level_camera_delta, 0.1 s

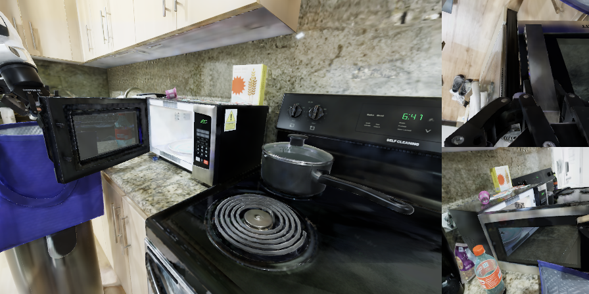R -515 104 535, 48 86 -16, 33 -1 94, 25. Camera 313, 1 27 96, 100 -6 0

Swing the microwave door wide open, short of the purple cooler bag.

R490499506500504501475
